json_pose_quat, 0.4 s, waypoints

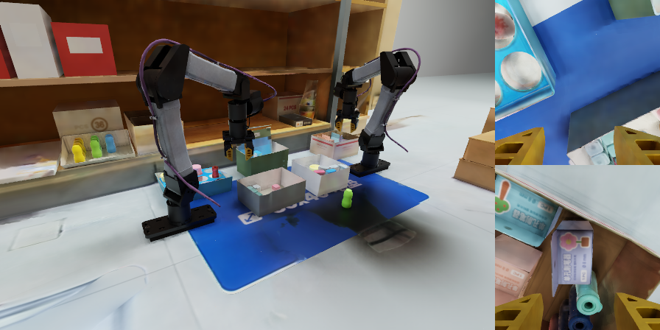R 204 -471 120, 6 -11 -99, -87 -49 1, 42. L 103 160 131, 8 -6 -99, -39 -92 2, 41. Camera -624 524 449, 81 -44 -39, -48 -88 0
{"right": {"position": [0.204, -0.471, 0.120], "rotation": [0.035, 0.861, -0.504, 0.053], "gripper": 0.042}, "left": {"position": [0.103, 0.160, 0.131], "rotation": [0.021, 0.978, -0.201, 0.047], "gripper": 0.041}}

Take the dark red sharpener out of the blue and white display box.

{"right": {"position": [0.191, -0.454, 0.189], "rotation": [0.036, 0.858, -0.509, 0.056], "gripper": 0.043}, "left": {"position": [0.194, 0.220, 0.109], "rotation": [0.038, 0.936, -0.334, 0.108], "gripper": 0.040}}
